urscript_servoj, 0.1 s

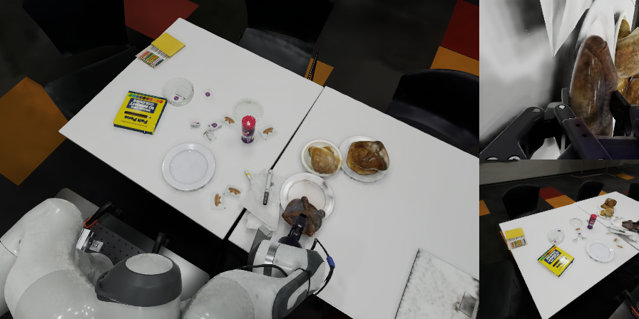R joints -95 58 41 -110 87 154 -71, 468 -456 32, 88 3 -47, 47 1 88, 45. Camera 101 -429 1072, 40 22 -89, 50 -87 1
servoj([-1.6554, 1.0067, 0.7093, -1.9283, 1.5202, 2.6820, -1.2390])
rq_move(123)

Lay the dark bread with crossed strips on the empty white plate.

servoj([-1.6626, 1.0066, 0.7100, -1.9324, 1.5291, 2.6700, -1.2625])
rq_move(122)
